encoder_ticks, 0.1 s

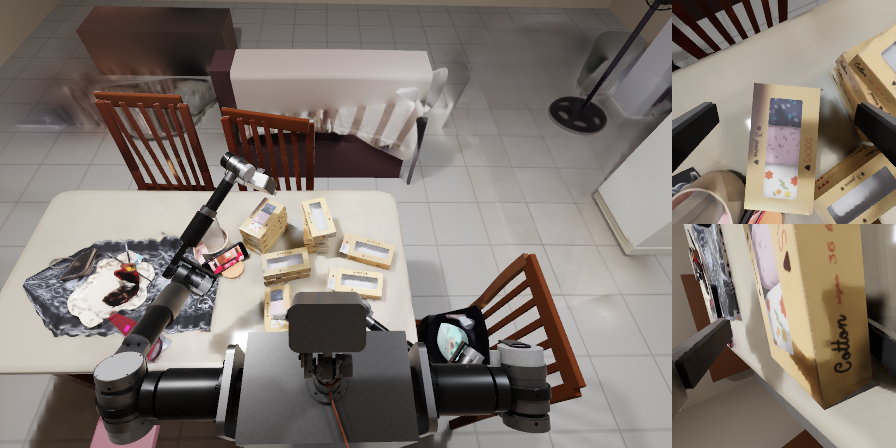R joints 116 -86 -144 -90 46 51 64, 303 149 48, 20 80 -57, -14 -55 -82, 80. L joints -142 -88 125 -77 -27 94 -13, 733 230 265, 39 -18 -90, -41 -91 0, 82. Camera -132 4 1282, 57 -3 -82, -2 -100 2
3366,1066,413,1025,2566,2625,2771,80,428,1051,3473,1168,1741,3120,1898,82

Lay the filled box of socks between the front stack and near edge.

3378,1048,420,1017,2532,2688,2802,81,423,1050,3472,1172,1740,3121,1898,82
